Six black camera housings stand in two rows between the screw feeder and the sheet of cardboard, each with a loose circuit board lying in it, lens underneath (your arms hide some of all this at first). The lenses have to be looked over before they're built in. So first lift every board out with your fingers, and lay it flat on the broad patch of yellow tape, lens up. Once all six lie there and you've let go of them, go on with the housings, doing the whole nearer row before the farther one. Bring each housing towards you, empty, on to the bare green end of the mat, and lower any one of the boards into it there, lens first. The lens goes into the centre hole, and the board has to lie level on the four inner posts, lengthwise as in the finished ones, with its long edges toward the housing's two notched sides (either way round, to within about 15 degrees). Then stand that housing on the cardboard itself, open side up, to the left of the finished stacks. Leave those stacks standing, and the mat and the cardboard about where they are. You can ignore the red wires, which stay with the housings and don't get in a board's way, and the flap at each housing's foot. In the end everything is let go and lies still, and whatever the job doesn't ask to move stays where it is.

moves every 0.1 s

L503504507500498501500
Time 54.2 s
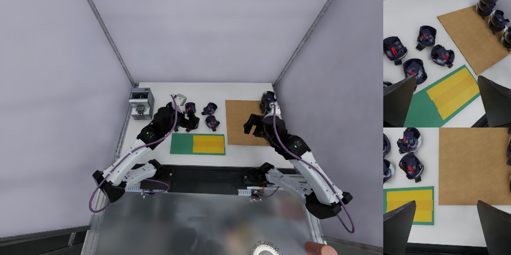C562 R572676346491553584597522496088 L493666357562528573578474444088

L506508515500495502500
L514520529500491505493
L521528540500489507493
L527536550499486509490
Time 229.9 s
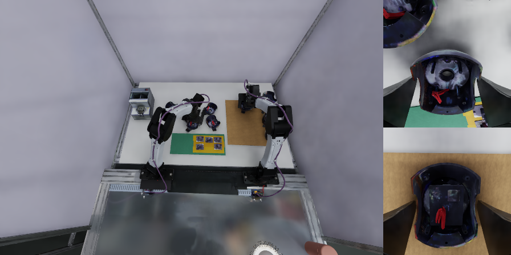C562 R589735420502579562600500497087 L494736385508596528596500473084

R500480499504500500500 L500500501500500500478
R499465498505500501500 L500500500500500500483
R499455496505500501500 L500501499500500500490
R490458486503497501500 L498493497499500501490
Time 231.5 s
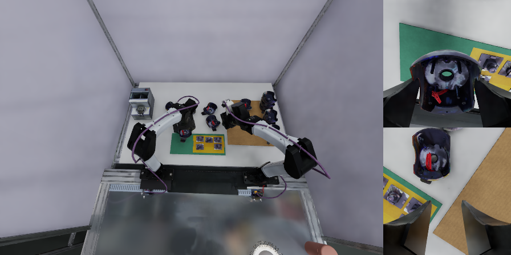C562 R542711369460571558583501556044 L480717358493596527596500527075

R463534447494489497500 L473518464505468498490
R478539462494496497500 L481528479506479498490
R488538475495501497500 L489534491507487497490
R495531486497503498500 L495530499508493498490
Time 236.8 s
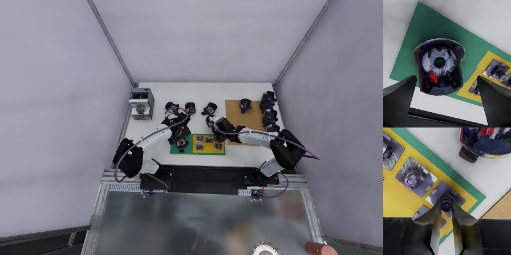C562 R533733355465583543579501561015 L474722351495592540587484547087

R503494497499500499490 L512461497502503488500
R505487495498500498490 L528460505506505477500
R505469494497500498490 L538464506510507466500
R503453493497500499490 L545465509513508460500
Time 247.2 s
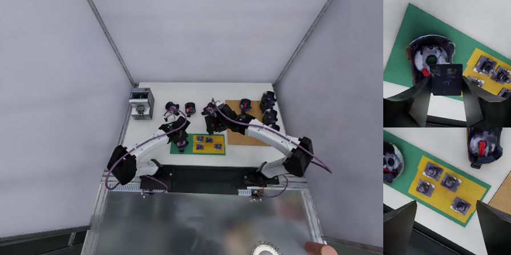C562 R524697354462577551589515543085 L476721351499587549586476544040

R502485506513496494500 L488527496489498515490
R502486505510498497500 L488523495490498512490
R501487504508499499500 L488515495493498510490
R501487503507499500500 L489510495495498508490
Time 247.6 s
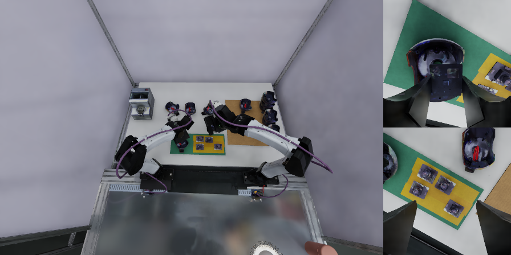C562 R524696355464576554588509547085 L476728351491591541588487546040

R500488502506499500500 L489505495497498507490
R500488502505500501500 L489503495498498506490
R500489502505500501500 L489502495498498506490
R500490502504500501500 L489502495498498505490
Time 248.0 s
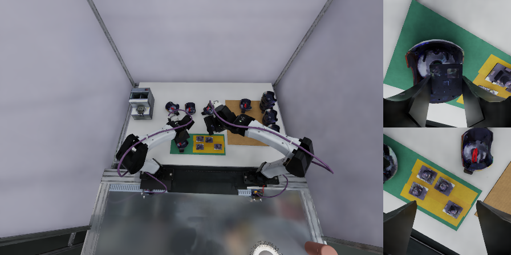C562 R524695355464575556588507547085 L476728351491591541588488546040

R500492502503500501500 L489503494498498506490
R500496501 L489503494498498505490
L491503495498498504490
L494502496
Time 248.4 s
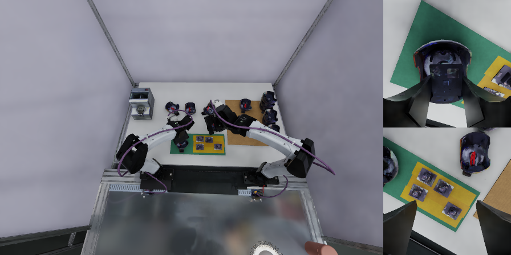C562 R524693356463573558588507547085 L474728350486591540588493547040

L497502498
L499501499
hold
hold
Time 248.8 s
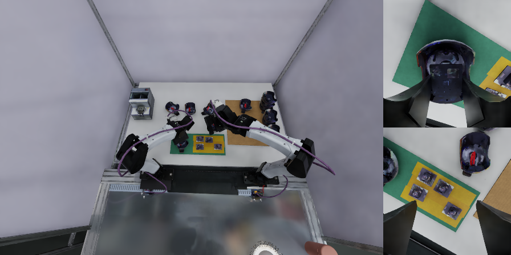C562 R524693356463573558588507547085 L473728349485591539588494548040

L500504500499501501490
L500507499497501502490
L500508499497502503490
L500507500498502502490
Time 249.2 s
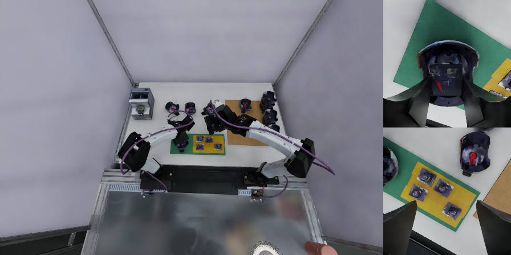C562 R524693356463573558588507547085 L473731349483592536588497548040

L501502501
L502499502
L502499502
L502499502
L502499502
L502499502
L502503502499502501490
L502506502497501502490
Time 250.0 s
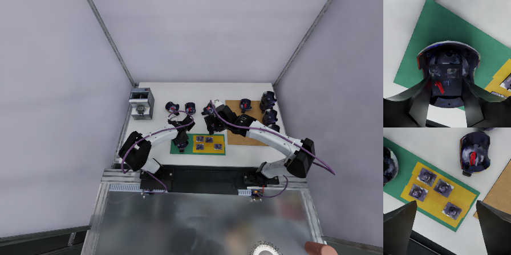C562 R524693356463573558588507547085 L473731349482592536588499547040

L502508502497501503490
L503507502497500502490
L501504501
hold
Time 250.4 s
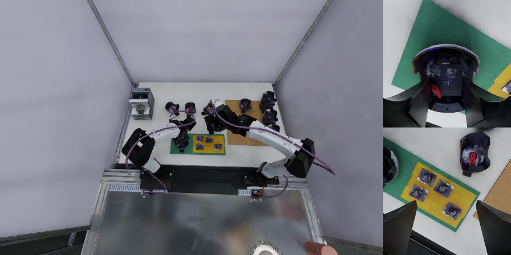C562 R524693356463573558588507547085 L473733349481592533588501547040

hold
hold
hold
L500501499499500501514
L500501499499500500510
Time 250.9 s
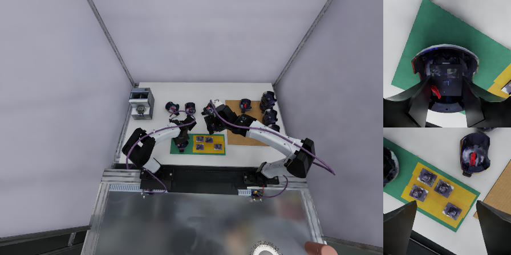C562 R524693356463573558588507547085 L473734349480592533588502547046

L500501499500500500509
hold
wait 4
L500491500503500497500
L499484499506500495500
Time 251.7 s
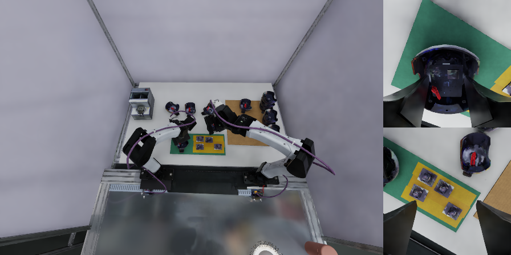C562 R524693356463573558588507548085 L474733350481592534588501547050

L498472498509500492500
L495466494510501491500
L494461495507503494500
L494460498502506498500
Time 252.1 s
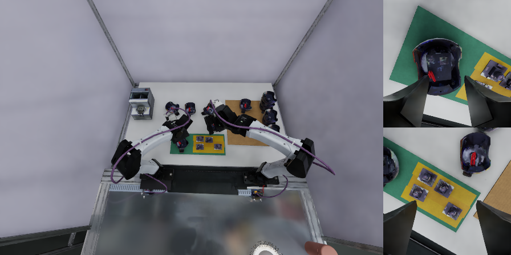C562 R524693356463573558588507548085 L474720351492588546588484545050

L496471512501515501495
L501477528502523501495
R493503500 L500487539504531500491
R485506501501501500500 L502490544505536500495
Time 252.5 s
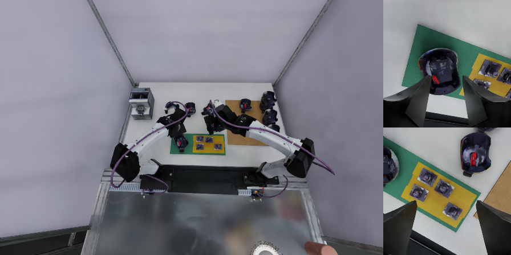C562 R523694355463573557587507548085 L472714357498587549594485531043

R468515499 L507490551507542499491
R456522499502503501500 L510488555508545498495
R443526500503504503500 L511487559509548497490
R436528502504505504500 L511486561510550497494
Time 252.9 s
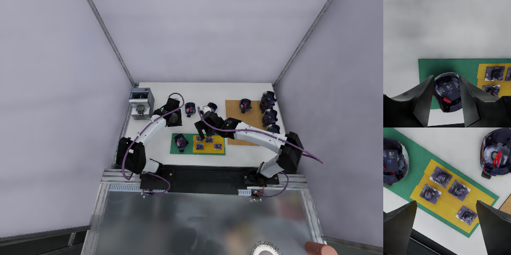C562 R510703351464576553586505551085 L469712372515586549599485497033

R432526504504506505500 L510485562511551497490
R430526504505507505500 L509485561512551496494
R433524504505507505500 L509487554511546496492
R436524504505507505500 L508488547510541496500
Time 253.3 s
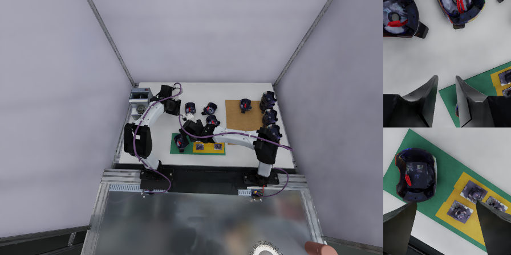C562 R488715348464576553585504552085 L468709391534582546590486459024

R448519504504507504500 L508491532507533497495
R457514506504506504500 L508494522505526497500
R471508507504506504500 L506497512503519496500
R479504507504506503500 L506498507501514496500
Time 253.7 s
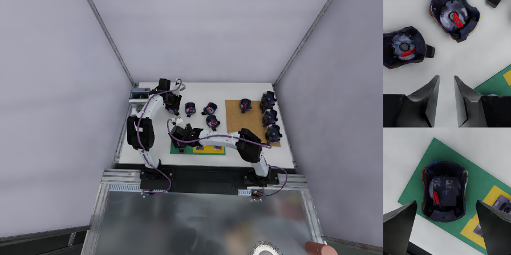C562 R475721347463576554586505551085 L469707398543580542579490440021

R487501507503505503500 L505499504500509496500
R491499507503505503500 L505499503500506496500
R497499506503504502500 L505500502500505495500
R499499506503504501500 L505500502500504495500
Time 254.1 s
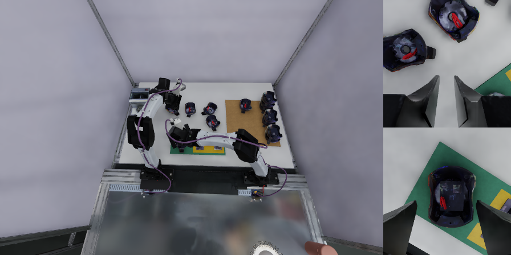C562 R472722347463575555586506550085 L469707399544580541577490437021

R499498507503504501500 L505500502499504495500
R499498507503504501500 L505500502499503495500
R501499506503504501500 L504500502499503496500
R502499506503504501500 L504500502500502497500
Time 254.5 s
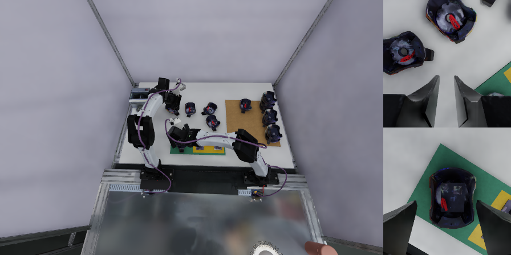C562 R471721348463574556587507549085 L469708399547579539575487435021

R502500505503503501500 L503498501
R501500504 L502498501
R501501502 L501498501
R502503500 L500498501
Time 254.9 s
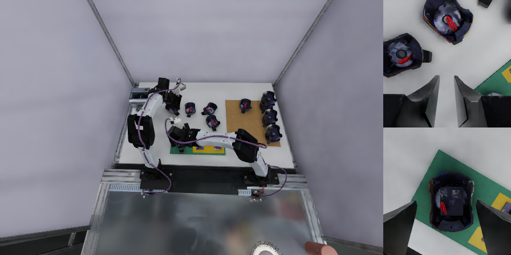C562 R471720349463572558588507548085 L470707399549578539574486434021

R503504499 L499499502
R503504498 L499499502
R503504498 L499499501
R502501499
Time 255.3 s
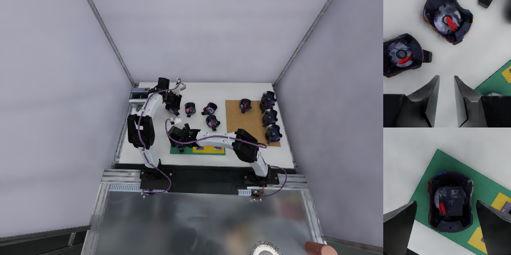C562 R471721349463572558588506547085 L470707399549578539574486434021

hold
hold
hold
hold
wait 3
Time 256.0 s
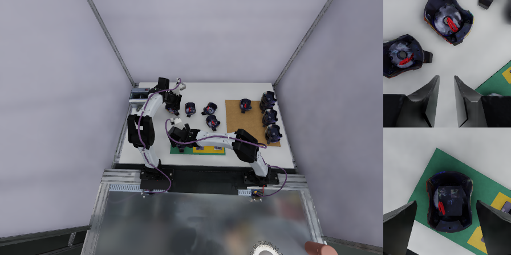C562 R472722349464573558588506547085 L470707399549578539574486434021

R502506498499500498500
R504514497498499496500
R504523498497499494500
R504532497497499492500
R503538498497499491500
R502539498496500491500
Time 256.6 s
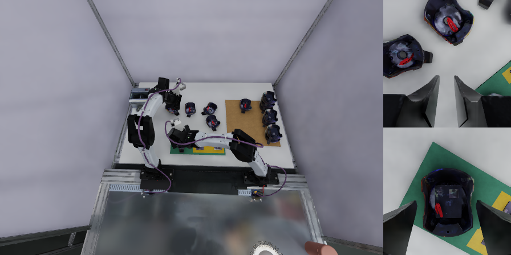C562 R473728349467575557588502547085 L470707399549578539574487434021

R501529499497500493500
R499518499498500496500
R497507500
R496501500
